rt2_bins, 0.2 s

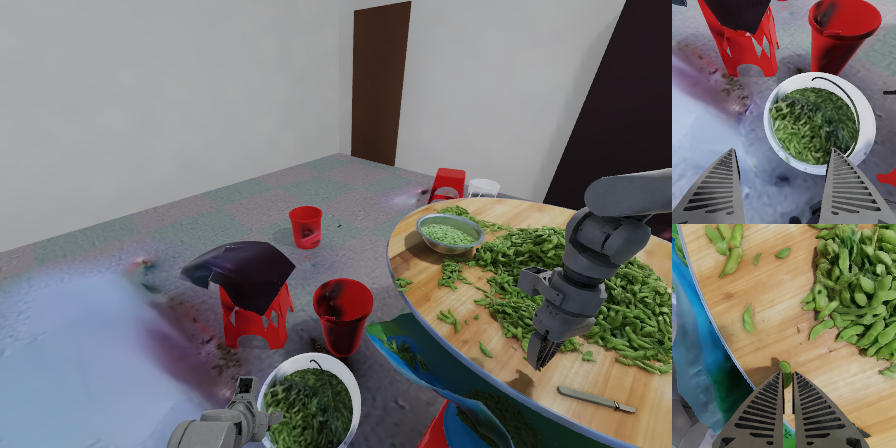R 415 -425 48, -3 -2 -100, 26 -96 1, 12. L 435 249 -223, 50 4 -87, 0 -100 -4, 118. Base. Camera 44 25 624, 87 0 -50, 0 -100 -1

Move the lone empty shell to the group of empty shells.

0 154 139 131 125 131 127 233 128 128 128 128 128 128 3 128 128 128
